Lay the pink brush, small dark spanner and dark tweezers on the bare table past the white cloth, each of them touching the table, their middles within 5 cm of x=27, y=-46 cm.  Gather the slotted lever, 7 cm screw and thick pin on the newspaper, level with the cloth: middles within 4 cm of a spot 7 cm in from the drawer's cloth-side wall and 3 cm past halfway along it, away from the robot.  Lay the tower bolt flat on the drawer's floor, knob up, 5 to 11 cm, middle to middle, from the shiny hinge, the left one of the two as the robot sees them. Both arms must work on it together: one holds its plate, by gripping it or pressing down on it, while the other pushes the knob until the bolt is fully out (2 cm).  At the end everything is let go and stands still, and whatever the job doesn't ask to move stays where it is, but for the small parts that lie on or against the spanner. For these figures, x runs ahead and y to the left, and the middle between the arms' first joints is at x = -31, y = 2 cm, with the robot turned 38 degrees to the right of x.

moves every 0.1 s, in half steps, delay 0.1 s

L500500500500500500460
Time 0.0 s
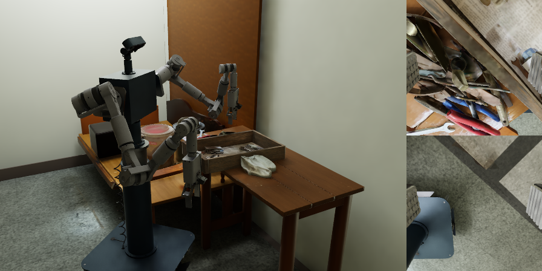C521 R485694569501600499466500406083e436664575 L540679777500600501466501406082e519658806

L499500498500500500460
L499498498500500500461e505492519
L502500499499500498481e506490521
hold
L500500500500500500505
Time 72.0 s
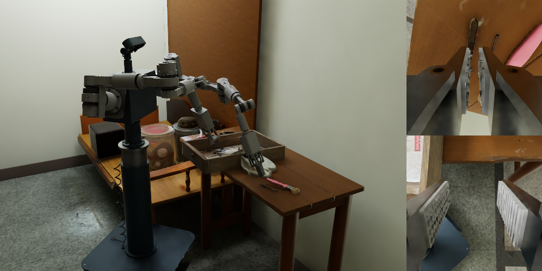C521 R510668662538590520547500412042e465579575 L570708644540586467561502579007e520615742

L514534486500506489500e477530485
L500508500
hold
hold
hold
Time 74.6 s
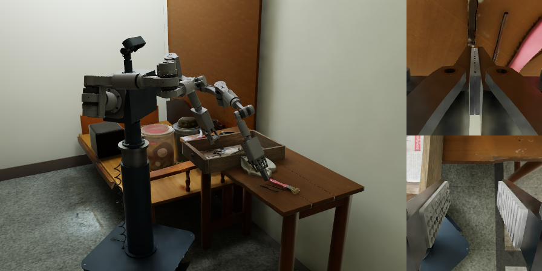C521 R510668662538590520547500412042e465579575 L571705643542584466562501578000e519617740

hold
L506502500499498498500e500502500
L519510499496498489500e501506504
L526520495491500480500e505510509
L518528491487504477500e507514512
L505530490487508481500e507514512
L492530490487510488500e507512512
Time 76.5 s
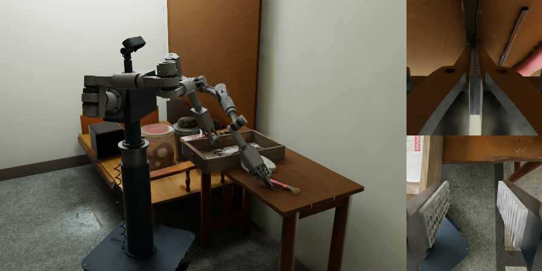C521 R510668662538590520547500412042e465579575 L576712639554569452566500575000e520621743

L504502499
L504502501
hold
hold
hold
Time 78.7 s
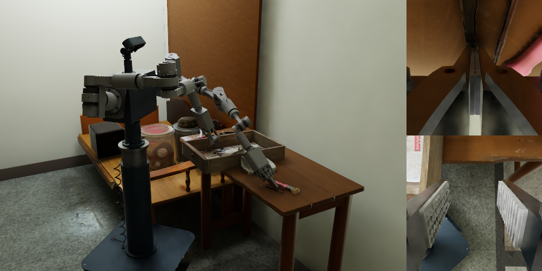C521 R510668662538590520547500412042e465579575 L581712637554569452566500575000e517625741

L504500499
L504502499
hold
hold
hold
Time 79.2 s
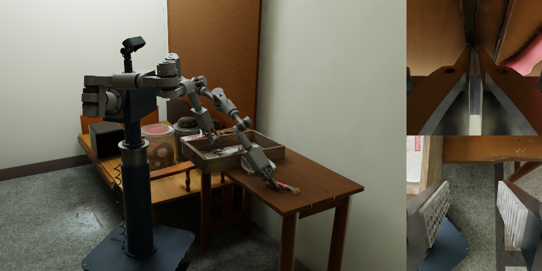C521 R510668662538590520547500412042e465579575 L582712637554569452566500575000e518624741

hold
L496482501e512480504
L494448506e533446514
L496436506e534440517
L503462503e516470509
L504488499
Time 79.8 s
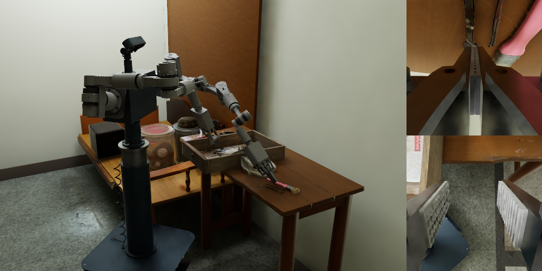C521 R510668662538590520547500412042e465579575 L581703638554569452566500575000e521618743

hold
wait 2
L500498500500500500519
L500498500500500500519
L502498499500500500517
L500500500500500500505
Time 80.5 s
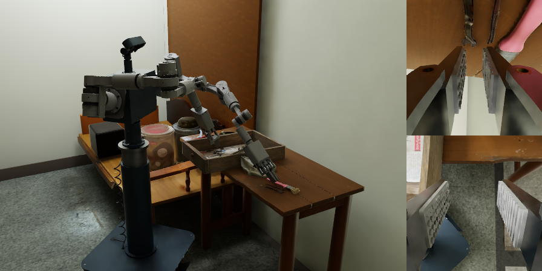C521 R510668662538590520547500412042e465579575 L581704638554570452566500575017e522617744

hold
hold
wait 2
L499500504502500499500e503496501
L495498517506504500500e510488511
L491494533512510504500e525478527
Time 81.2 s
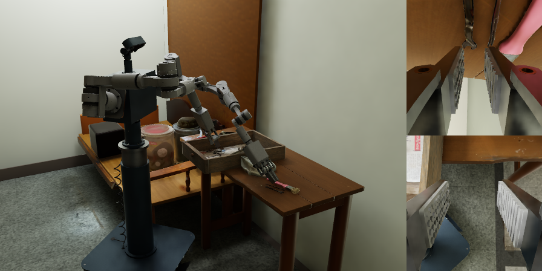C521 R510668662538590520547500412042e465579575 L579704640553571453567498574017e524615746

L484490549517514506500e534468541
L476482562521520505500e540458551
L465474572524526506500e542450561
L453468581524530508500e542446570
L443460589524534508500e540444579
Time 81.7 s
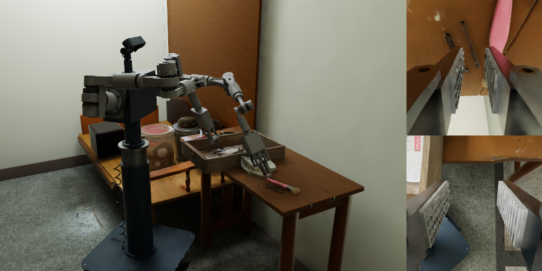C521 R510668662538590520547500412042e465579575 L570700658538583460583489555017e533605760

L433452597522538509500e535444585
L425448598521540510500e527444586
L421448599518540508500e520448584
L421450593515538507500e514454578
L429454585514536508500e508462569
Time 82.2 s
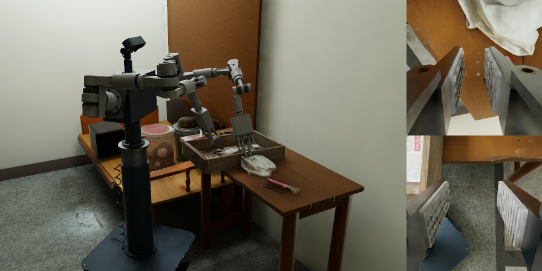C521 R510668662538590520547500412042e465579575 L548687684516593467598489517017e540592780

L439462573510532505500e505470560
L454472555508522504500e501478544
L473484531503512503500e501486525
L491492510e500494513
hold
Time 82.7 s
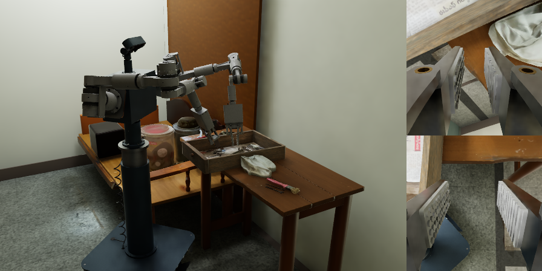C521 R510668662538590520547500412042e465579575 L537681697507595471600492498017e541587792

hold
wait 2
L483532523503510501500e502514512
L436596576509534507500e505542538
L394632619513548512500e506562557
L407600602510536511500e503550548
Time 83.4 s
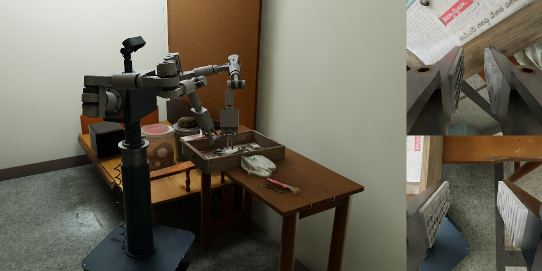C521 R510668662538590520547500412042e465579575 L525697710497597475597497475017e541591797

L459542545505514507500e499522522
L494506506
hold
hold
hold
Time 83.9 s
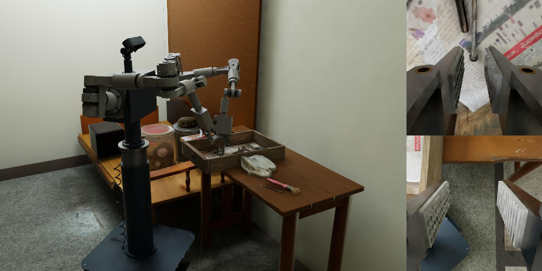C521 R510668662538590520547500412042e465579575 L519703716492597478595500469017e541597801

L499522498e500512494
L498558494e500532483
L494566496e499536481
L494534502e499520492
L496506501
hold
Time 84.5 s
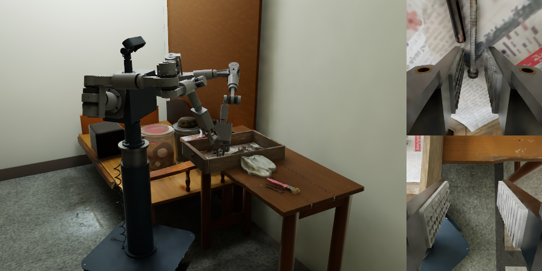C521 R510668662538590520547500412042e465579575 L519711715493597477595500469017e541601799

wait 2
L498502501500500500495
L500502500500500500495
L500500500500500500495
L498500501500500500495
L499502503500500500495
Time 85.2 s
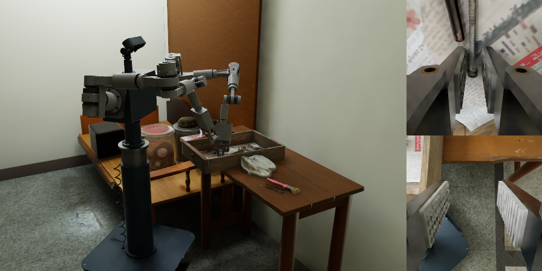C521 R510668662538590520547500412042e465579575 L519711715493597477595500469012e541601799

L501502502500500500495
L498500501500500500495
L498500501500500500495
L500502500500500500495
L501502502500500500507
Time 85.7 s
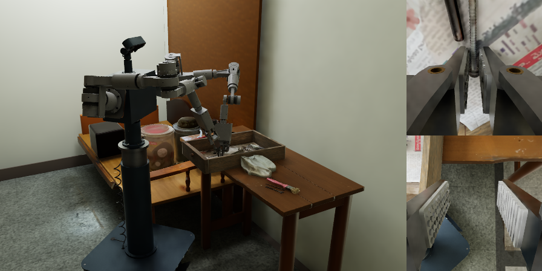C521 R510668662538590520547500412042e465579575 L519711715493597476595499469008e541601799

hold
hold
hold
L512482493e500504506
L536446487497506499500e499514526
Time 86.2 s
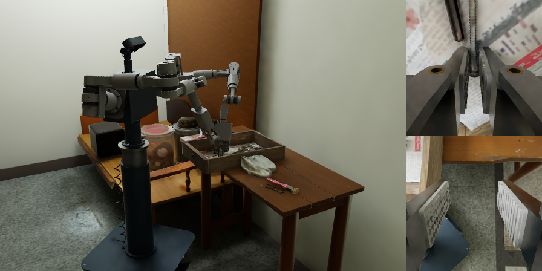C521 R510668662538590520547500412042e465579575 L520711715493597478595500469008e541602800

L538438488496508499500e496516531
L519470493e499508515
L503494497
hold
hold
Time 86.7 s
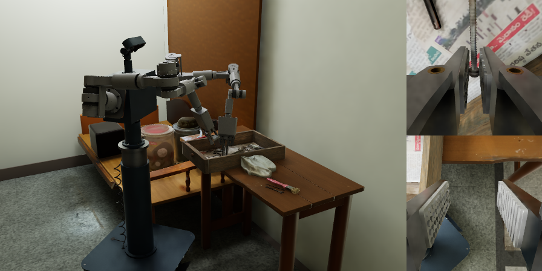C521 R510668662538590520547500412042e465579575 L525703713492597475594499466008e541605804

hold
L516498498e499506503
L554492497501502496500e497524510
L594488502500502494500e494544519
L613490518499498496500e491556527
L607498542503494501500e488560530
L581506552504494505500e486552526
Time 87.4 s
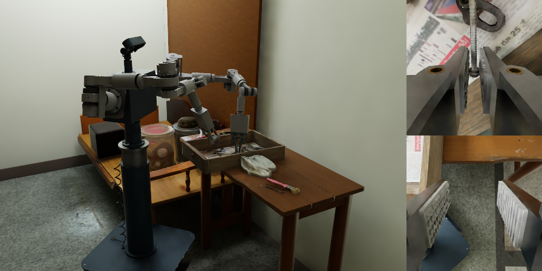C521 R510668662538590520547500412042e465579575 L551701720495597478594497465008e539614808

L545506535499496504500e490532519
L516502513e496512508
hold
hold
hold
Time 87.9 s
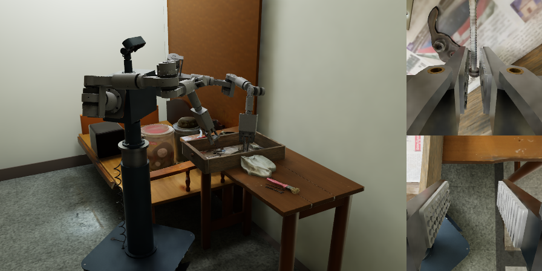C521 R510668662538590520547500412042e465579575 L554702723493597477594499467008e537620811

hold
L508518497501498502500e499512492
L521554492501494502500e493534481
L521562492499494503500e491540482
L506532498e495520491
L501506502
hold
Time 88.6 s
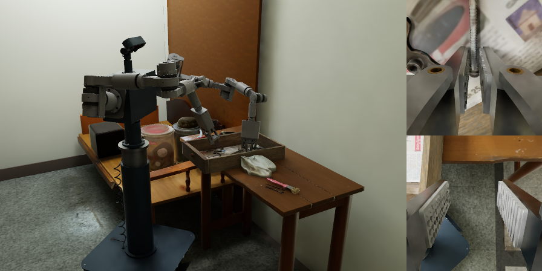C521 R510668662538590520547500412042e465579575 L558711723492597477595500470008e536625809

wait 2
L499500498500500500514
L500500500500500500509
L500488500500500500506
L500476500
L502472499
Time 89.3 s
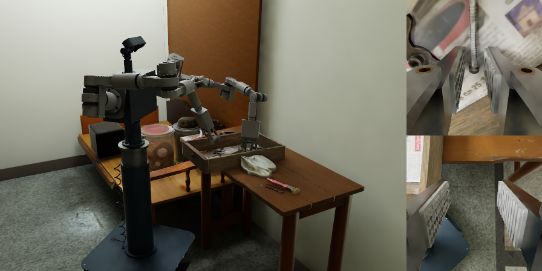C521 R510668662538590520547500412042e465579575 L558709722492597477595500469017e537624809

L502472499
L500480500
L500492500
hold
hold
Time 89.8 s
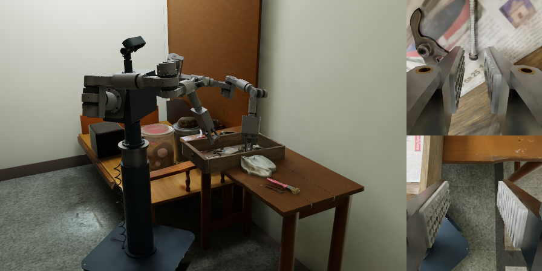C521 R510668662538590520547500412042e465579575 L558705722492597477595500469017e537622809

hold
L493500498503500501500e501500496
L473502497505498502500e501500491
L449502495508496504500e500502489
L429502498512496504500e501504485
L419502500513494502500e501504480
L414500504515492499500e501506478
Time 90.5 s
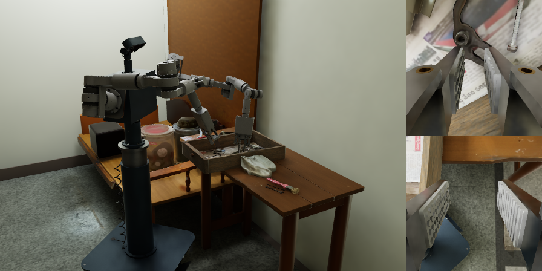C521 R510668662538590520547500412042e465579575 L543705722491598485597506475017e538622805

L415498512516492498500e500506477
L422496514513492495500e499504475
L431494515512492493500e500504477
L442494515510492492500e500504477
L455494512505492492500e500502483
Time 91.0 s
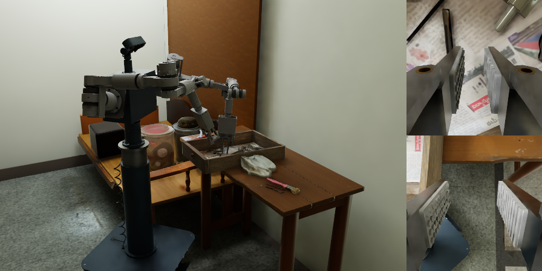C521 R510668662538590520547500412042e465579575 L523704726496600498599504486017e538624800

L468496512504496494500e500502487
L481498507502498495500e498502490
L494498500e500500494
hold
hold
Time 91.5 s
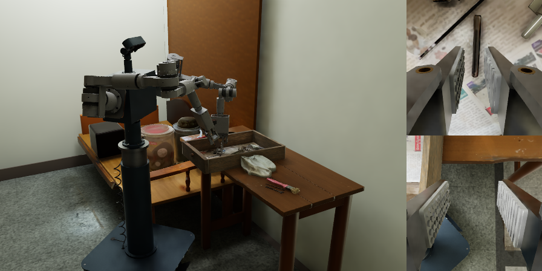C521 R510668662538590520547500412042e465579575 L519703728500600500599500488017e537625797

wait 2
L499520498e497510499
L502556495501504502500e491528499
L501564497e489532500
L499532503e494516500
L499506503
